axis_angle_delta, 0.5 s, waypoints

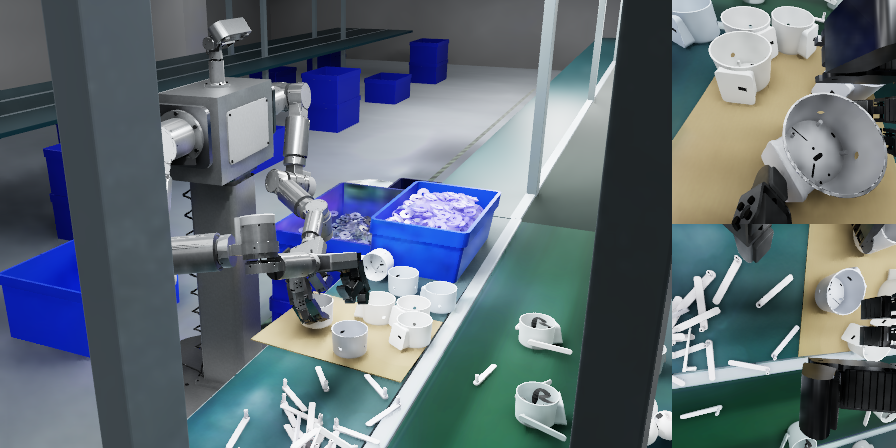R 453 -367 185, 1 -8 -100, -70 -72 5, 112, tips -59 -33 151, -96 -160 147, -72 -180 144, -6 -90 64. L 332 -149 69, 24 26 -94, 58 -81 -8, 81, tips -57 69 138, -81 168 130, -50 178 130, -11 105 33. Camera 939 -1681 887, -32 88 -34, 94 34 0

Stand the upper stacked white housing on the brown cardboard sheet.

right position: -0.2 0.4 -0.2; rotation: -0.27 -0.52 0.81 0.1; gripper: 11.5; thumb: 0.0 0.0 0.0; index: 0.1 0.1 0.0; ring: 0.0 0.0 0.0
left position: 0.0 0.0 -1.4; rotation: -0.98 0.10 -0.17 0.4; gripper: 10.8; thumb: -0.2 -1.0 0.5; index: -0.3 0.5 0.0; middle: -1.2 2.2 -0.3; ring: 0.0 0.0 -0.1
